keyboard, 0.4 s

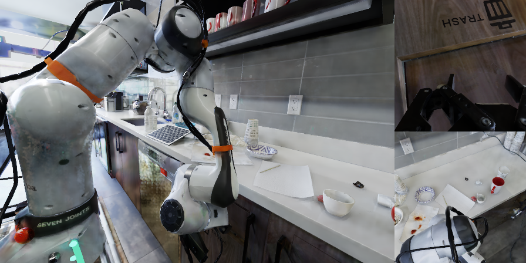R 104 461 560, 45 56 69, -68 -29 68, 79. Camera 289, 1 21 98, 100 -3 0

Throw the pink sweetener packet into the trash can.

> r69 s50 k3 e7 j13 x20
